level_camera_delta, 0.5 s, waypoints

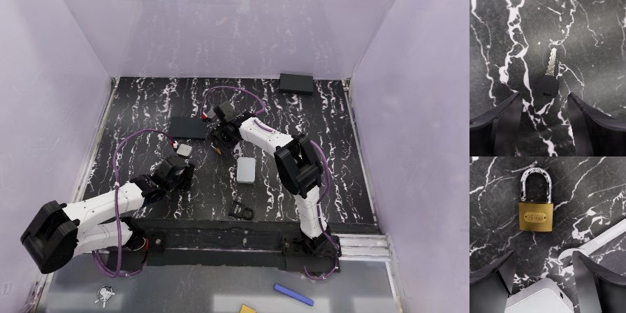R -35 879 498, -34 90 28, 64 1 77, 57. L -193 879 369, 21 71 67, 95 1 -30, 48. Camera 929, 0 89 46, 100 0 0

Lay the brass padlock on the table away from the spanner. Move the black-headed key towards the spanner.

R474506511505503507501 L503508502501510499499
